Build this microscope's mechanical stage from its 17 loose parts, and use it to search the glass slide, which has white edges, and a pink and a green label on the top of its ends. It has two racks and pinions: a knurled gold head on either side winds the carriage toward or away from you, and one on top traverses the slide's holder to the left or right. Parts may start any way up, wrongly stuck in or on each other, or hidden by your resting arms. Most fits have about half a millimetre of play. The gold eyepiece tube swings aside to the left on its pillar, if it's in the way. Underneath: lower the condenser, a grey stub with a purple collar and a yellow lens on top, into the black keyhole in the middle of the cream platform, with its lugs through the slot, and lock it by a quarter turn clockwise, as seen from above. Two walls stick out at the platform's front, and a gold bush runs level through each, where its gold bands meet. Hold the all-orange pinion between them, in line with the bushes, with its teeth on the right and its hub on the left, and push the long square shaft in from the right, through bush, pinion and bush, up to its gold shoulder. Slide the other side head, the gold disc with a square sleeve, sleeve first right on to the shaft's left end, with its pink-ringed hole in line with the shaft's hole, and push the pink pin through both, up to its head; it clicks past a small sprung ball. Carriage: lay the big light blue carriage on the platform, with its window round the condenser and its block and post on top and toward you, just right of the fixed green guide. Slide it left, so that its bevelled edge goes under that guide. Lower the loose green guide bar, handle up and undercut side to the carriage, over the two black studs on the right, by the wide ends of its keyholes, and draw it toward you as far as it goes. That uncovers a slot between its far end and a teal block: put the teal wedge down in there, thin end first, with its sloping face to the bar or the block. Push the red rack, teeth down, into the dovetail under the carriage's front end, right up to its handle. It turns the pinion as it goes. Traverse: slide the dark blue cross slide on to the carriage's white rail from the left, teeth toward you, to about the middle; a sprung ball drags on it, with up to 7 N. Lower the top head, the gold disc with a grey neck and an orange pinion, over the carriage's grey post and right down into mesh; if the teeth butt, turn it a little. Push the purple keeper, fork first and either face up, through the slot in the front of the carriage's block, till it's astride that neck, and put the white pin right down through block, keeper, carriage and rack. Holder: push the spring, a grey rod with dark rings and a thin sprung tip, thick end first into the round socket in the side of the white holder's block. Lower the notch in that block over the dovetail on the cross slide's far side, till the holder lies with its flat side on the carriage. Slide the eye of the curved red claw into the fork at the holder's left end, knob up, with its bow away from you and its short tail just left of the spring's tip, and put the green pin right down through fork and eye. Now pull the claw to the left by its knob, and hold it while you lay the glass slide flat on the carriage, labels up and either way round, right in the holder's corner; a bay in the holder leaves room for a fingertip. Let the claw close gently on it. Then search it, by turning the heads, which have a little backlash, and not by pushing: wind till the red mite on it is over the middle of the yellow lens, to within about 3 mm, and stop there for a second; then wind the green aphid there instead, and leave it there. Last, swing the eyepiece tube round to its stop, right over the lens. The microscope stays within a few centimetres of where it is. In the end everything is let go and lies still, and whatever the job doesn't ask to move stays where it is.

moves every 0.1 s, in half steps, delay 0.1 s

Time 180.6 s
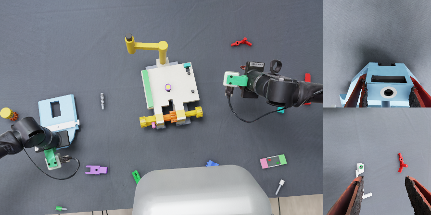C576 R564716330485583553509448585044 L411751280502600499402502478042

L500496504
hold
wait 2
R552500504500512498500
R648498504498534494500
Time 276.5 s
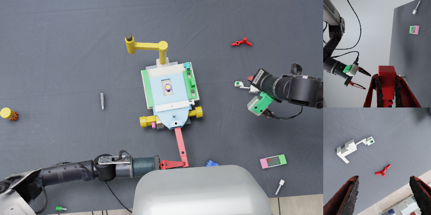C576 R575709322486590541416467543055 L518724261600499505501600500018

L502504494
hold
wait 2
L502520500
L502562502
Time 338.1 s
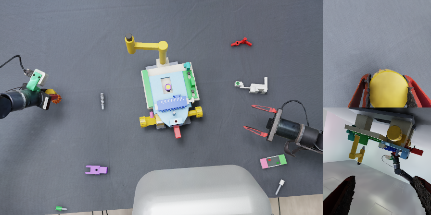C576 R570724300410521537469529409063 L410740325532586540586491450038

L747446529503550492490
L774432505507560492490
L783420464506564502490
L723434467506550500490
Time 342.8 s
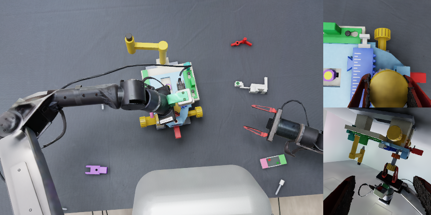C576 R570724300410521537469529409063 L513720304550586510519500402038

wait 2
L500504500500500500508
L500506500
L500510500
L500510500
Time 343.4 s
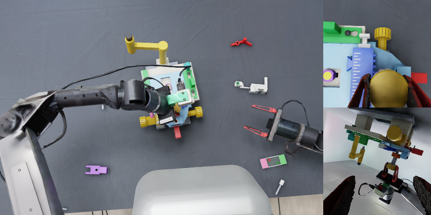C576 R570724300410521537469529409063 L513721304550586510519500402038

L500508500
L500508500
L500510500
L498512500
L498514500
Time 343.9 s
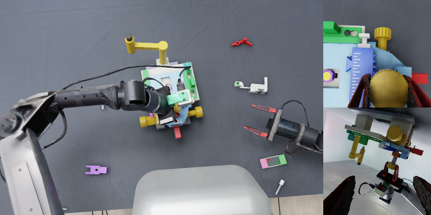C576 R570724300410521537469529409063 L513721304551586510519500402038

L498516500
L496518500
L496518500
L494520500
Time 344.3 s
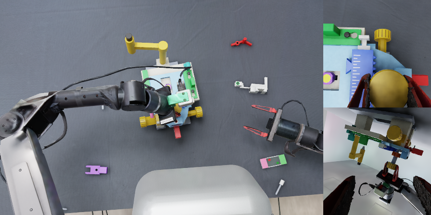C576 R570724300410521537469529409063 L514721304552585510518501402038

L494522500
L494524500
L492526499
L492526499
L492528499
L492526499
L490526499
L490526499
L490526499
L490526499
L490524499
L490524497
L490524499
L490524497
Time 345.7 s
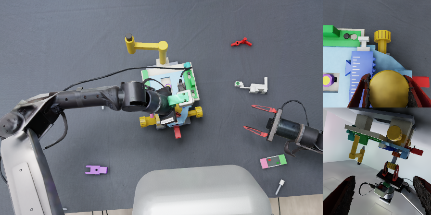C576 R570724300410521537469529409063 L514722304552585510518501402038

L492524497
L492524497
L490524499498498504500
L490524499498498504500
L490524499498498504500
L490524497496498504500
L492512497498498502500
L492498497
L494494498500500500500
L494496498
L494498500
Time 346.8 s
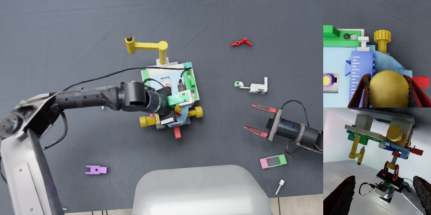C576 R570724300410521537469529409063 L514722304553584510517501402038

L496498498
L496498498
L496498498
L496498498
hold
L498500500
L498502500
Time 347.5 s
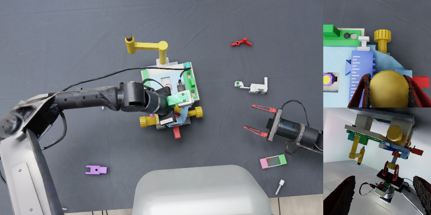C576 R570724300410521537469529409063 L514722304553584511517502401038

L498504502
L498506500
L496508500
L496510500
L496510500
L496512500
L496512500
L496514500
L498514500
L496514500
L496514500
L498514498
L498514500
L496514500
L496512500
L496512498
L496512500
L496512500
L496512500
L496512500
L496512500
L496502500
L494492498498500500500
L494492500
L496494502
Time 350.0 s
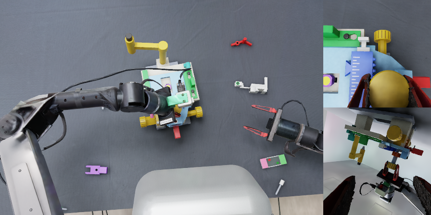C576 R570724300410521537469529409063 L514722304553584511517502401038

L496494502
L496494502
L496494502
L496494502
L498494502
L498496500
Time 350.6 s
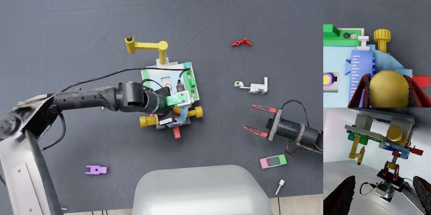C576 R570724300410521537469529409063 L513722304554584510517501401038

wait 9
L502500504
L502504506
L504506504
L506504502500512500500
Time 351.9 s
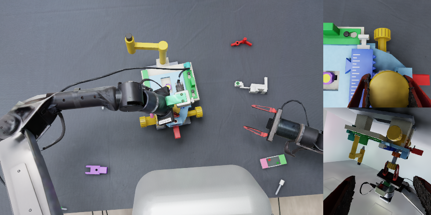C576 R570724300410521537469529409063 L513722304553584510517501401038

L508504499500524500500
L506504498500514500500
L506504496
L504504496500490498500
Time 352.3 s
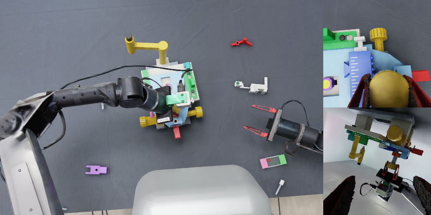C576 R570724300410521537469529409063 L513722303554584505507501400038

L502506498500480500500
L500506496500484500500
L500506496500482498500
L498504498500474498500
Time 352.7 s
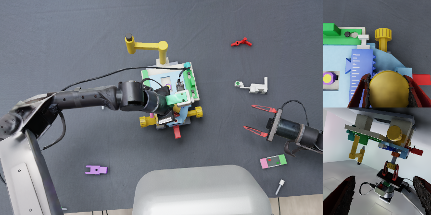C576 R570724300410521537469529409063 L513722304553584512521501402038

L498504500500486500500
L500504500
L502504500500510500500
L504504498500522500500
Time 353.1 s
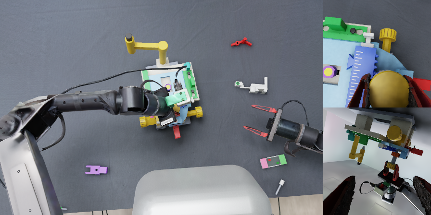C576 R570724300410521537469529409063 L513722304552584515524502403038

L504504500498518500500
L504502498498506500500
L506504496
L504504496
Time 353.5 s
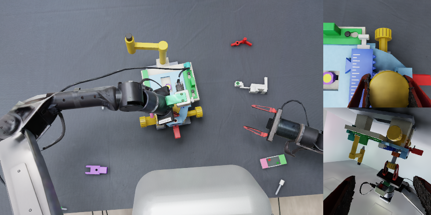C576 R570724300410521537469529409063 L513722304553584510517502401038

L504504494
L504504496
L504504496
L504504496
L504502496
L502502498
hold
L502504498
L502506498
L500508498
L500510498
L500512498
L500512498
L500514498
L500514498
L500514498
L498514498
L498514498
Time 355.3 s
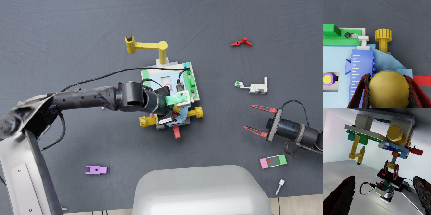C576 R570724300410521537469529409063 L513722304553584511517502401038

L498514498
L496512498
L496510498
L496510498
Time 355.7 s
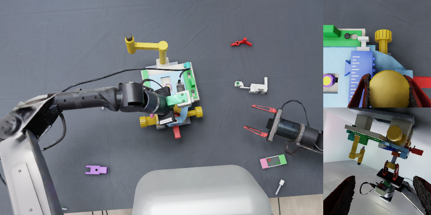C576 R570724300410521537469529409063 L514723304554584511516502401038

L496510498
L496510498
L496510498
L496510498
L496510498
L496510498
L496510498
L496510498
L494504500
L494498502500500500500
L494498502
L496498502
L496498500
L496498502
L496498502
L496498502
L496498502
L496498502
L496498502
L496500502
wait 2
L498496502501498492500
L498494500501498482500
L498496500501500484500
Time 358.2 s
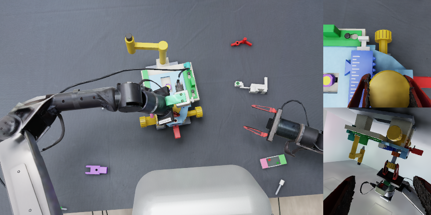C576 R570724300410521537469529409063 L513722304557582511517501401038

L500498502502500494500
hold
hold
hold
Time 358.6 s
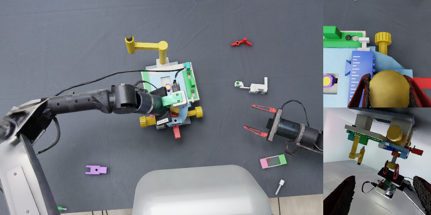C576 R570724300410521537469529409063 L513722304560579511517501401038

L502496500
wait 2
L502500502500486500500
L504500502498472500500
L504500500500468502500
L504500498500468502500
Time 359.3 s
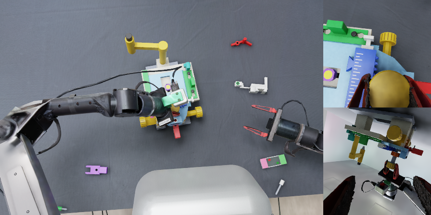C576 R570724300410521537469529409063 L513722305557580519531501405038

L504502496502490500500
L504504496502512500500
L502502496498514498500
L502500500498512498500
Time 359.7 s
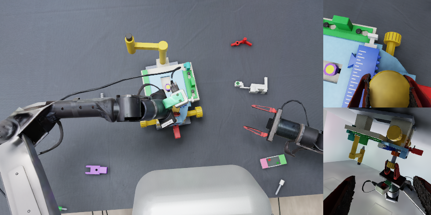C576 R570724300410521537469529409063 L513723305555580523536503407038

L502500500498516498500
L504500500498510498500
hold
hold
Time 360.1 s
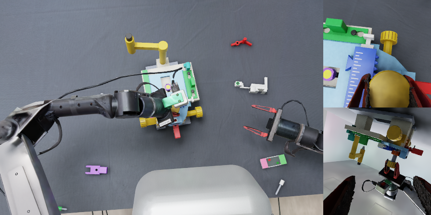C576 R570724300410521537469529409063 L513723305557580519528502404038

hold
hold
hold
hold
hold
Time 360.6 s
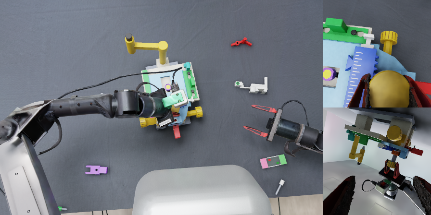C576 R570724300410521537469529409063 L513723305557580518528501404038

L502502500
L502504500
L502504500
L502506498
L502506498
L502508500
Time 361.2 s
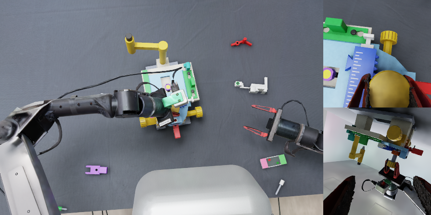C576 R570724300410521537469529409063 L513724305558580518528501404038

L502508500
L502508500
L502510500
L500510500
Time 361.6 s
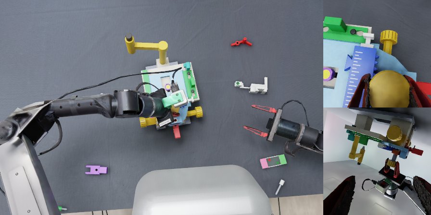C576 R570724300410521537469529409063 L513724305558580518528501404038

L500512502
L500510502
L502508500
L502504500
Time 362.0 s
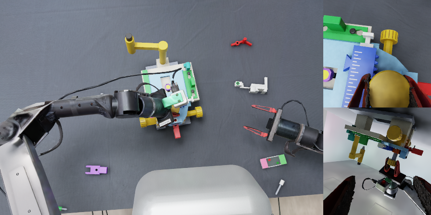C576 R570724300410521537469529409063 L513725305558580518528501404038

hold
hold
L500502500500500500518
L500502500500498502518
L500502498500500500511
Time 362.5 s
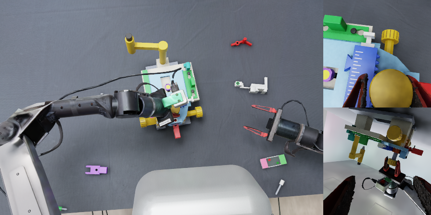C576 R570724300410521537469529409063 L513726306557580518529501404049

L502500496
L502500496
hold
hold
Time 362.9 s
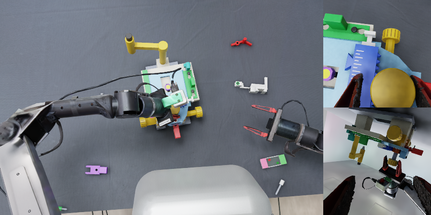C576 R570724300410521537469529409063 L513726306557580519529502404055

L494490496
L486480495
L482472495
L478470500
L478470500
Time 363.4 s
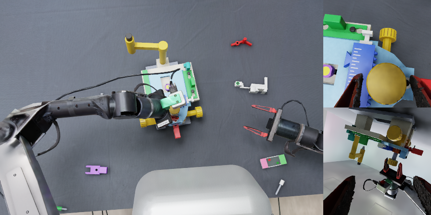C576 R570724300410521537469529409063 L511723304558580518528501404055

L478470498
L478468498
L484478501
L492488503
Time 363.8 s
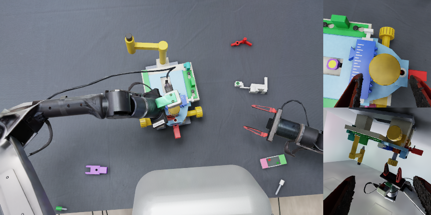C576 R570724300410521537469529409063 L508718303558580518528502404055

L496494502
L498496500
L498496500
L498496500
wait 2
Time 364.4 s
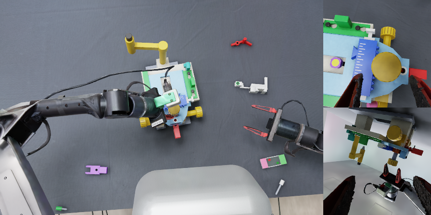C576 R570724300410521537469529409063 L507718303558580518528502404055

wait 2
L490506497
L459526487500504504500
L416552472499508510500
L377578451499508516500
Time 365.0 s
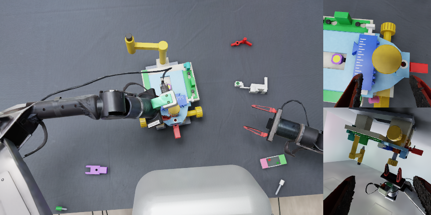C576 R570724300410521537469529409063 L503719302557580518525504403055

L347592429497508520500
L332596404496512522500
L326592386494514522500
L332582372492514524500
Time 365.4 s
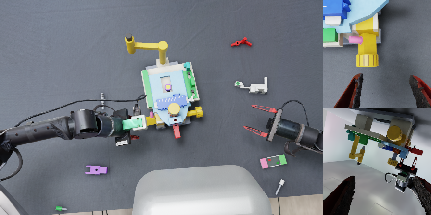C576 R570724300410521537469529409063 L477735287548587512511507401055

L347568369490512523500
L374548377489514519500
L403532399491510513500
L438520436493504510500
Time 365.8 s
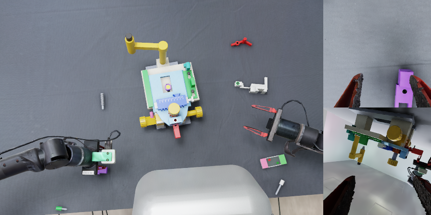C576 R570724300410521537469529409063 L451745265537593503498504400055

L470512466496500506500
L493506487
L498504496
L498504498
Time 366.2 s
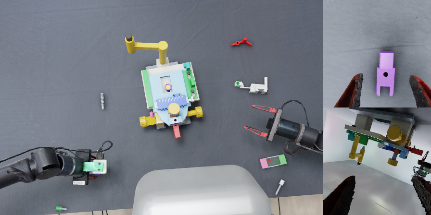C576 R570724300410521537469529409063 L445747259535594501497502400055

L500504498
hold
hold
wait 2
L502510500500500500478
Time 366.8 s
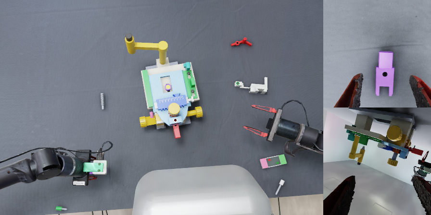C576 R570724300410521537469529409063 L445747258534594501497502400055

L508518499500500500478
L512522497500500500488
L512522499
L510520499
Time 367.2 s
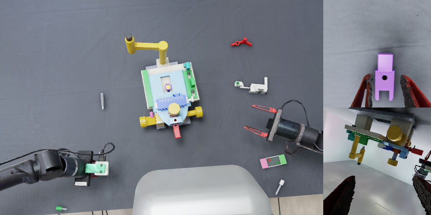C576 R570724300410521537469529409063 L446750258533594501495502400034

L510518501
L510516501
L510514501500496500500
L510512501
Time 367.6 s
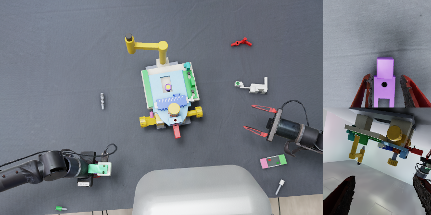C576 R570724300410521537469529409063 L447753258533594501496502400034

L508508499
L506508500
L504510502
L504510502
